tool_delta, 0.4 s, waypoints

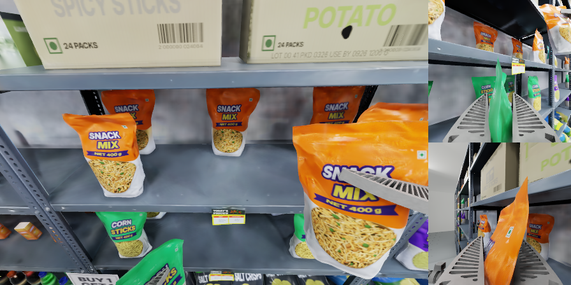R 236 188 243, -83 -7 55, 55 -1 83, 65. L -169 547 252, 68 -10 73, 73 -2 -68, 48. Base. Camera 420, -1 50 87, 100 2 0

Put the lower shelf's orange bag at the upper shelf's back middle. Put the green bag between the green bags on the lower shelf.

R500500500500500500494 L476475642466500495495 B500500500
